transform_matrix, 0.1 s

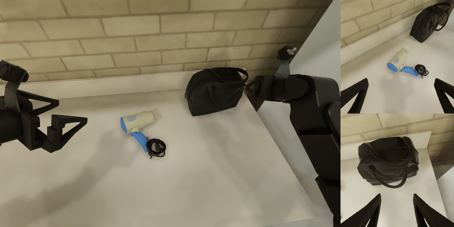R 698 -385 236, 76 13 -64, 2 -99 -16, 49. L 572 131 299, 69 -48 -54, -57 -82 0, 99. Base. Camera 340 -90 569, 63 -4 -78, -5 -100 0
right matrix: 0.654 0.025 0.756 0.698 -0.108 -0.986 0.125 -0.385 0.749 -0.163 -0.642 0.236; gripper: 0.049
left matrix: 0.448 -0.566 0.691 0.572 -0.306 -0.824 -0.477 0.131 0.840 0.002 -0.543 0.299; gripper: 0.099
base: 0.000 0.000 0.000

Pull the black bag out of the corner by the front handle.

right matrix: 0.657 0.029 0.753 0.699 -0.110 -0.985 0.134 -0.390 0.746 -0.171 -0.644 0.235; gripper: 0.050
left matrix: 0.447 -0.567 0.692 0.572 -0.307 -0.824 -0.476 0.131 0.840 0.001 -0.543 0.299
